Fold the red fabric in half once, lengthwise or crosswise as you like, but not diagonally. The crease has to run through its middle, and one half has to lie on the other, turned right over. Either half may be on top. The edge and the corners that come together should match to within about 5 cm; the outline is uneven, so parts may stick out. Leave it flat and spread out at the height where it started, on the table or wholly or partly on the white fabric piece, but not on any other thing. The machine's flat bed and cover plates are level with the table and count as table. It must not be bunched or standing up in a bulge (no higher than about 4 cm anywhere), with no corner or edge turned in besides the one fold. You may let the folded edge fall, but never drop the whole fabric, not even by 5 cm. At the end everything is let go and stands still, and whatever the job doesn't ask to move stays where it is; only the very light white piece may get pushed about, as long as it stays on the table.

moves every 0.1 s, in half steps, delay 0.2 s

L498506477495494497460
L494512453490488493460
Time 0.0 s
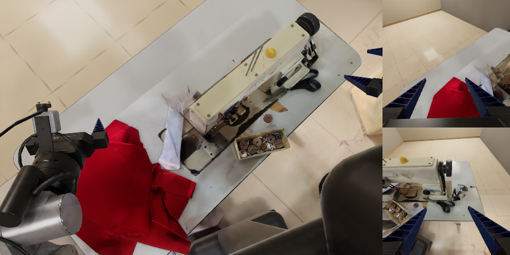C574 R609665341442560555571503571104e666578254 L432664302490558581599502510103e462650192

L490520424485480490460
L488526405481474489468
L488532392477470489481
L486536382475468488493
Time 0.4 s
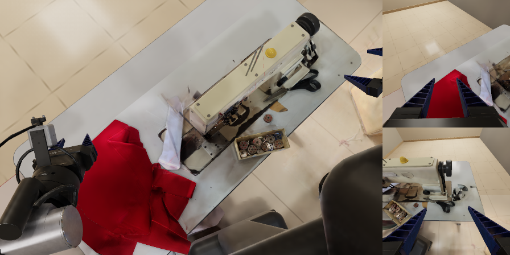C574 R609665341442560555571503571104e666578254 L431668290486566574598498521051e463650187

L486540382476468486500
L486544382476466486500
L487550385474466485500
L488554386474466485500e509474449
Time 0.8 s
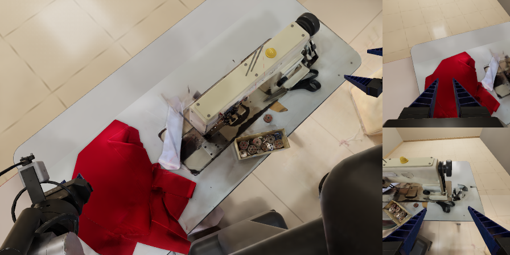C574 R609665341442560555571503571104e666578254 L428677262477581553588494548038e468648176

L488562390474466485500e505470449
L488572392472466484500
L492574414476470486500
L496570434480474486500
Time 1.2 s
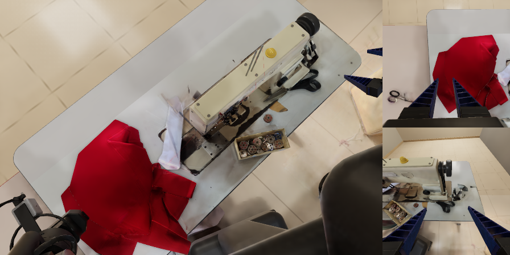C574 R609665341442560555571503571104e666578254 L425690240476592530572496569038e470644168

L500558458486482489500e490486489
L498546472490488493500e484482488
L499524484495496497500
L501508494
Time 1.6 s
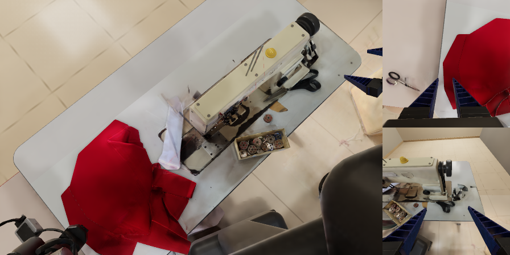C574 R609665341442560555571503571104e666578254 L424702230479596517561499579038e471643166

hold
hold
L503520499
L504538500
L508540497
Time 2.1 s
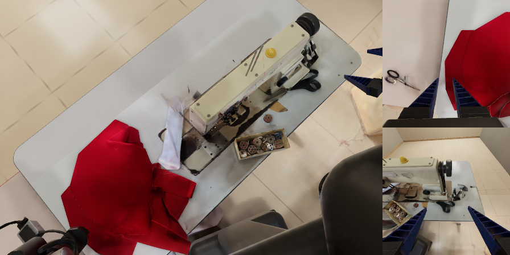C574 R609665341442560555571503571104e666578254 L424704229479596516561500579038e471643166

L505532498
L503526499
L503522499
L500512500500502500462e496496498
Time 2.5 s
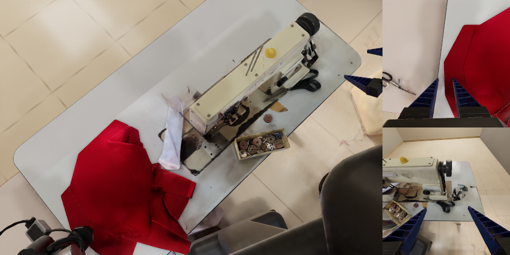C574 R609665341442560555571503571104e666578254 L425710229479597516561500579038e473644166

L500504500500502500462e495496497
L499502493498500499477
L504502497498498499491
L504502497498498499491
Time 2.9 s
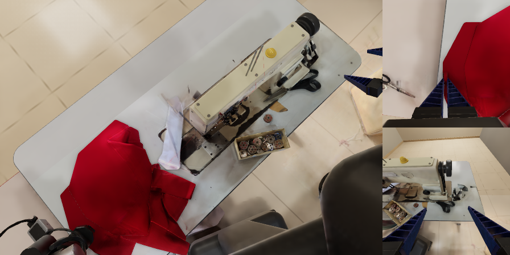C574 R609665341442560555571503571104e666578254 L424712229479596517562500579009e473644166

L504502497498500499491
hold
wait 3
L502484501503500499491
L502466501
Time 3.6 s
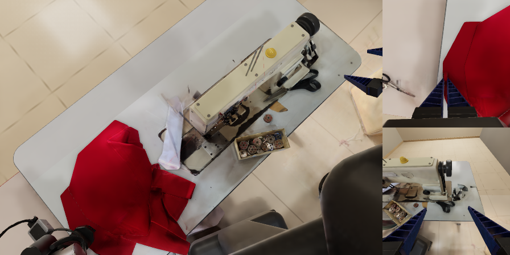C574 R609665341442560555571503571104e666578254 L425712229479597516561501579009e473643165

L500438509506500501491
L503420517511502501491
L516404532513502502491
L525396541511502501491e456470494
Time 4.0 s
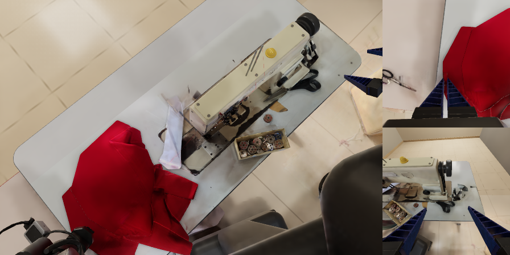C574 R609665341442560555571503571104e666578254 L427702230482596519562496579009e470641164

L536400559513506502491e440468505
L544410566510506503491
L558428577511506501491
L565440587511508501491e430484557
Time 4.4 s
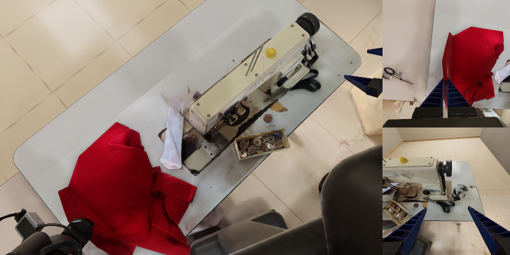C574 R609665341442560555571503571104e666578254 L436683240484595525562490578009e461637167

L571460592509510500491e423478567
L573476593507510499491
L577496593505510498491
L577510595505510498491e464500598
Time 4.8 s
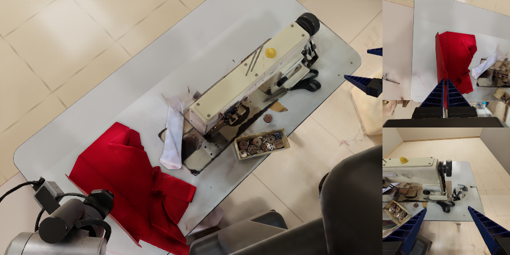C574 R609665341442560555571503571104e666578254 L448675255486594530564485575009e450636178

L575532589504508495491e476498586
L569546582504506497491
L565566573502506496491
L561578567501506494491e515518552
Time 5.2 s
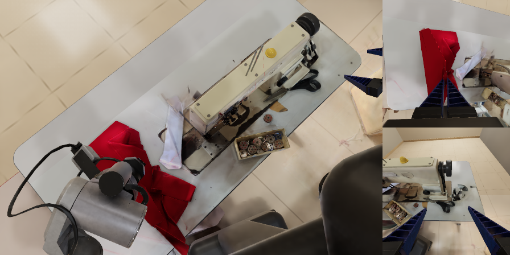C574 R609665341442560555571503571104e666578254 L465681275489594533568482572009e445638199

L543580549498504495491e508508535
L527576535
L517568524499500497491
L515558519
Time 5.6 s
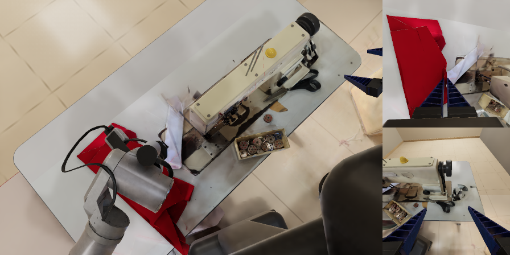C574 R609665341442560555571503571104e666578254 L475696285493594533569480570009e449642207

L506542512
L504530506499502497491
L502514505
L500502504
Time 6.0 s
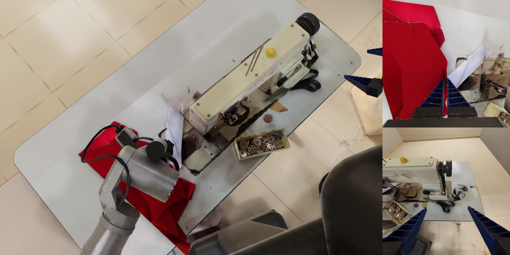C574 R609665341442560555571503571104e666578254 L477707288495595532569480569009e452645208

L500496504
L500496504
L499496506
L499498506
L500498504
L498498504
hold
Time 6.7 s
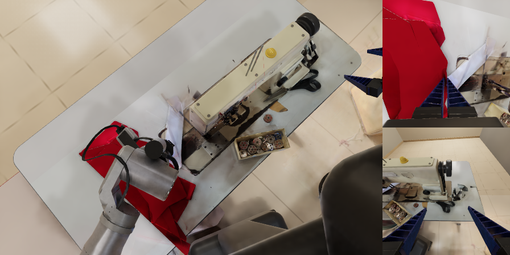C574 R609665341442560555571503571104e666578254 L477708288496595532569480569009e453646208

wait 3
L500500500502500501529
L500500500502500501530
L501500498500500500521
hold
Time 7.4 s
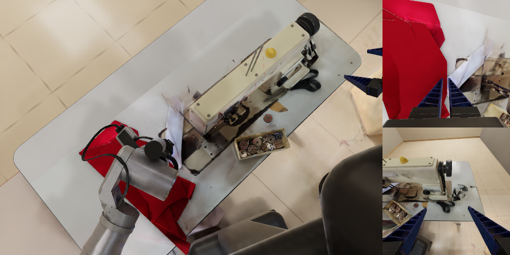C574 R609665341442560555571503571104e666578254 L477708289495594533569479569034e453646208

hold
hold
hold
L499478497
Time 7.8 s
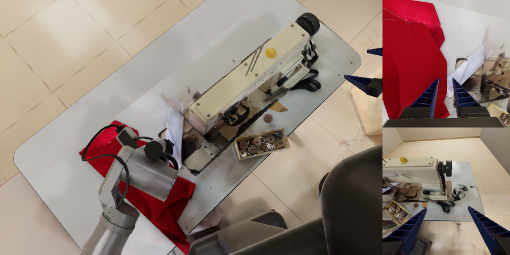C574 R609665341442560555571503571104e666578254 L477708289496594533569479569037e452645208

L497456496
L491428496
L486412489
L475408479
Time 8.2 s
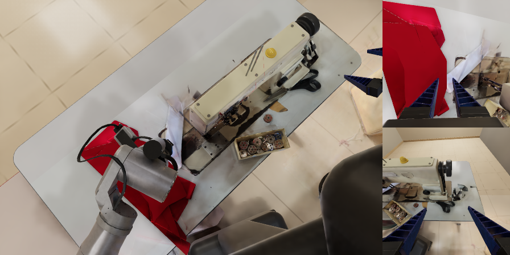C574 R609665341442560555571503571104e666578254 L477700287496595532569480569037e449643208

L467414471e445442489
L468436469e444436482
L470454475
L485478486
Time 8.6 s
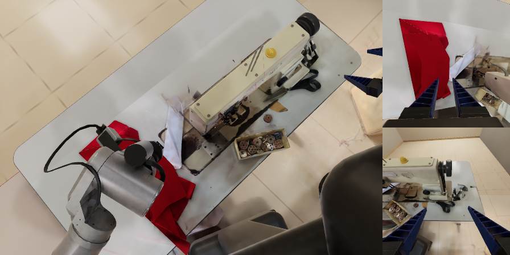C574 R609665341442560555571503571104e666578254 L471683281495594533569479569037e442635207

L495494497e491486500
Le494492504
hold
hold
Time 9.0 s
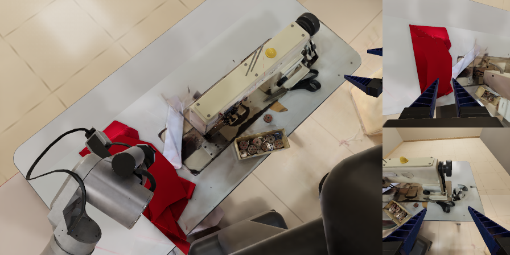C574 R609665341442560555571503571104e666578254 L469680279495594533569479569037e438630204

hold
hold
hold
hold
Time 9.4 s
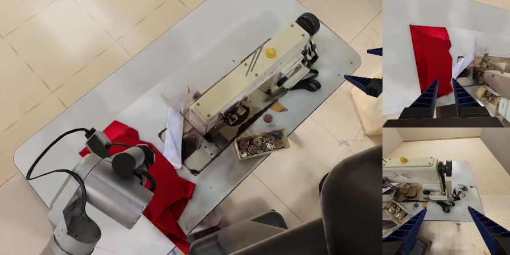C574 R609665341442560555571503571104e666578254 L469680279495594533569479569037e438630204

hold
hold
hold
hold
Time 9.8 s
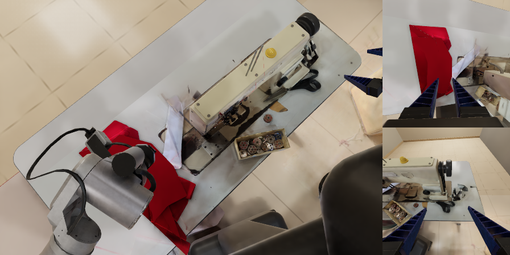C574 R609665341442560555571503571104e666578254 L469680279495594533569479569037e438630204

hold
hold
hold
hold
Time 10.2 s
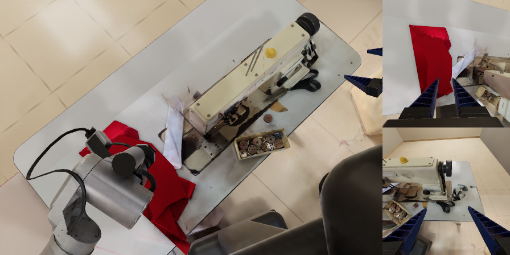C574 R609665341442560555571503571104e666578254 L469680279495594533569479569037e438630204

done
